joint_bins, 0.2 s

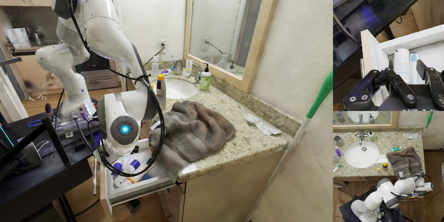R joints -72 41 -27 -108 24 103 18, 445 -27 -45, -60 20 -78, 60 76 -26, 48. Camera 936 -251 461, -59 62 -52, 72 69 0

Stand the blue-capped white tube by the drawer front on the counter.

124 134 131 127 132 130 123 140
